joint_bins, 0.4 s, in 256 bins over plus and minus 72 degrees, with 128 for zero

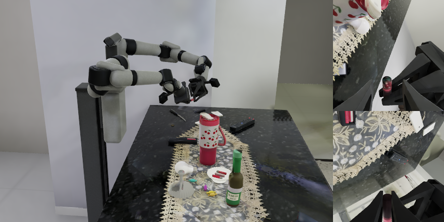R joints -46 92 -35 -140 -41 -37 -19, 375 -107 250, 38 61 -70, -17 79 59, 9. L joints -75 30 -63 -83 121 60 -21, 406 -97 267, -22 -89 -41, -42 -29 86, 32. Camera 438 -1755 800, -9 93 -34, 100 10 0

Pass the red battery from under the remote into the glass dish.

128 128 128 128 128 128 128 16 128 130 130 128 124 131 124 95
